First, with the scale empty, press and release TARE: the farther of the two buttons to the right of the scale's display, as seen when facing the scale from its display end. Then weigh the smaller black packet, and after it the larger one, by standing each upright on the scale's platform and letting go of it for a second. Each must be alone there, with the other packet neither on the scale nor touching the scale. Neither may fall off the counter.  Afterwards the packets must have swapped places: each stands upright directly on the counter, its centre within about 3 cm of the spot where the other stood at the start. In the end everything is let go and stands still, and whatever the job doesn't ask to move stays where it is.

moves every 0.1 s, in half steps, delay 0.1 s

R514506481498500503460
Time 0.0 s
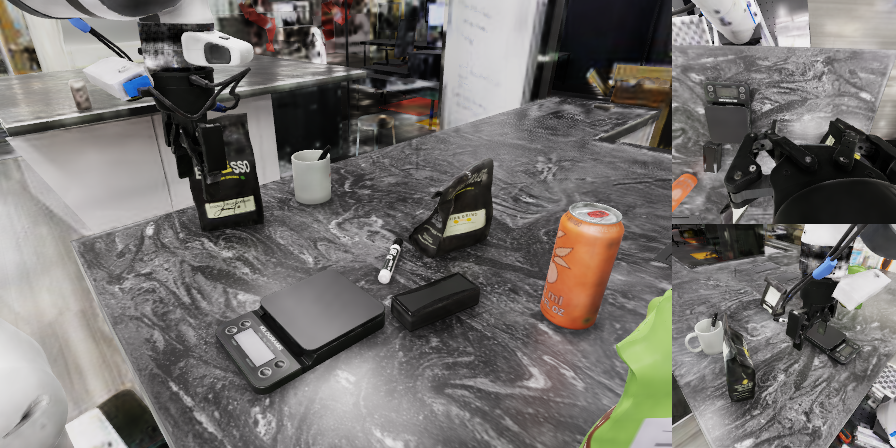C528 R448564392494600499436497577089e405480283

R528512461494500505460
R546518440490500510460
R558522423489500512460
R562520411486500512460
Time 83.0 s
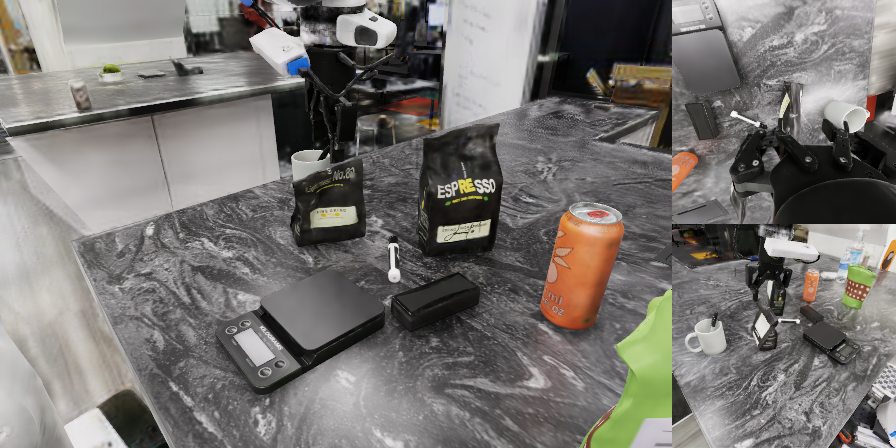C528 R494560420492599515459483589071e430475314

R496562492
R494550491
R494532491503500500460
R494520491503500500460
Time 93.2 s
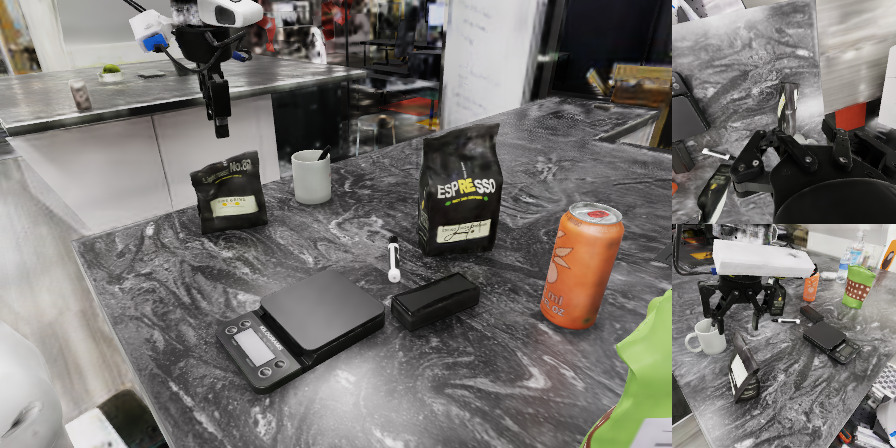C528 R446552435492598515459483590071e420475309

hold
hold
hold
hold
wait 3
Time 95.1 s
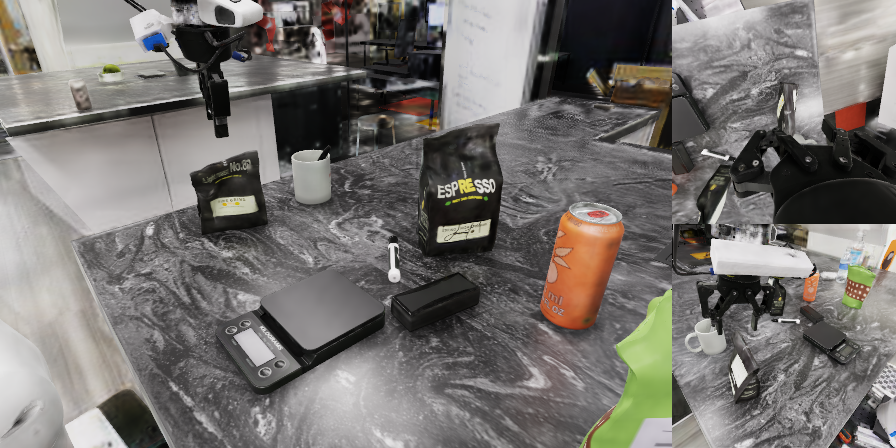C528 R446552435492598515460483590071e420475310

done
